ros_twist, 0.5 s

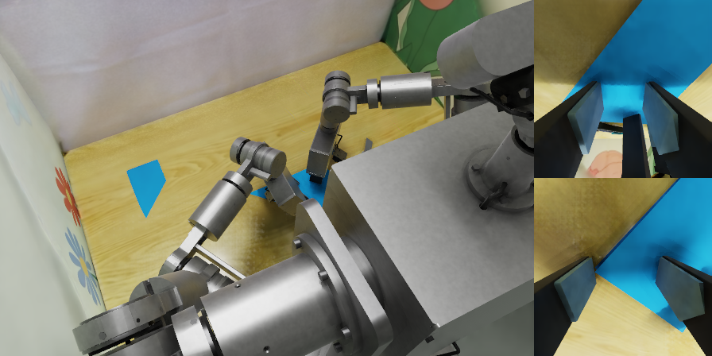R 407 -87 21, -3 5 -100, -72 69 6, 61. L 369 -4 20, 0 -47 -88, 100 0 0, 37. Camera -123 306 992, 49 -23 -84, -43 -90 0

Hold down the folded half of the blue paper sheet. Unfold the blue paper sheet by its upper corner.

right_twist: {linear: {x: -0.011, y: 0.008, z: 0.046}, angular: {x: 0.13, y: -0.12, z: 0.00}}
right_gripper: {position: 0.060}
left_twist: {linear: {x: 0.000, y: 0.000, z: 0.000}, angular: {x: 0.00, y: 0.00, z: 0.00}}
left_gripper: {position: 0.037}
